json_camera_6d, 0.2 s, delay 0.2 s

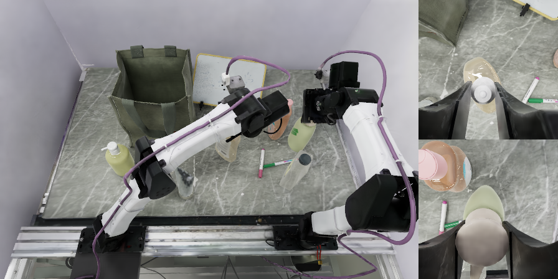R 333 -69 812, -2 -6 100, 100 2 3, 45. L 62 -46 763, -22 -25 94, 96 -22 17, 31. Camera 852, 4 -51 -86
{"right": {"position": [0.333, -0.069, 0.812], "rotation": [0.018, -0.998, -0.057, 1.000, 0.016, 0.026], "gripper": 0.045}, "left": {"position": [0.062, -0.046, 0.763], "rotation": [-0.163, -0.943, -0.289, 0.962, -0.217, 0.167], "gripper": 0.031}}

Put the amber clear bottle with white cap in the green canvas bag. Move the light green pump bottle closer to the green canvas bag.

{"right": {"position": [0.334, -0.087, 0.803], "rotation": [0.019, -0.993, -0.113, 1.000, 0.016, 0.026], "gripper": 0.000}, "left": {"position": [0.060, -0.062, 0.746], "rotation": [-0.189, -0.921, -0.341, 0.960, -0.246, 0.132], "gripper": 0.000}}
